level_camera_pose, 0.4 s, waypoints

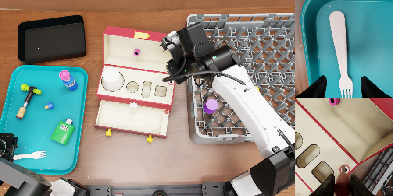R 86 694 347, -30 87 39, 80 1 60, 15. L -442 834 97, -4 100 -1, 0 1 100, 36. Camera 907, 1 94 33, 100 -1 0
R521673337470587539580501560015 L390709274496600499500501600036

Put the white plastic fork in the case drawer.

R522674337470587539580501560009 L393712274501600500499500600035
